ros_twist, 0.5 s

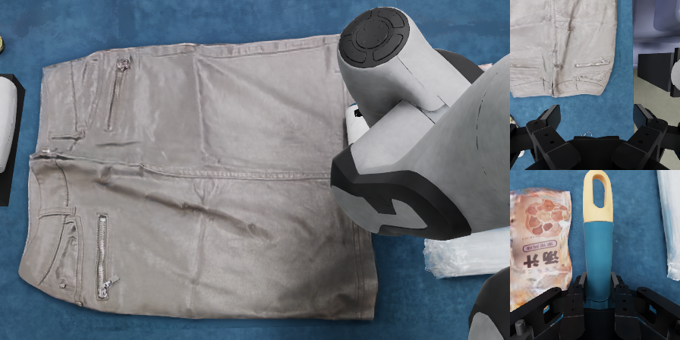R 474 -232 48, 1 -36 -93, -100 -3 1, 25. L 327 246 315, 0 -1 -100, -100 2 0, 85. Camera 152 0 869, 34 0 -94, -1 -100 0

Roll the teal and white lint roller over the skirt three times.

right_twist: {linear: {x: -0.010, y: 0.017, z: 0.055}, angular: {x: 0.05, y: 0.02, z: 0.11}}
right_gripper: {position: 0.000}
left_twist: {linear: {x: 0.000, y: 0.000, z: 0.000}, angular: {x: 0.00, y: 0.00, z: 0.00}}
left_gripper: {position: 0.085}
